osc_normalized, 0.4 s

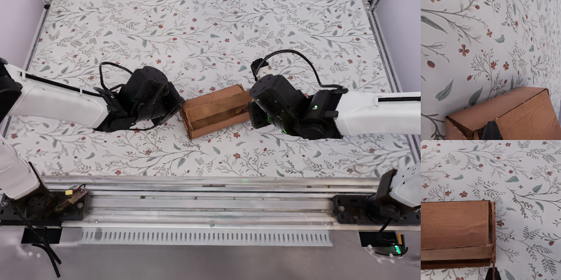R 246 -112 115, 69 25 -68, 36 -93 2, 0. L 279 83 66, 58 -52 -63, 23 -64 73, 0. Camera -179 13 750, 45 -1 -90, 1 -100 2

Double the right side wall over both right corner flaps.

[0.033, 0.013, 0.046, -0.006, 0.035, -0.007, 1.00, -0.002, -0.003, -0.002, 0.000, 0.000, 0.000, 1.00]
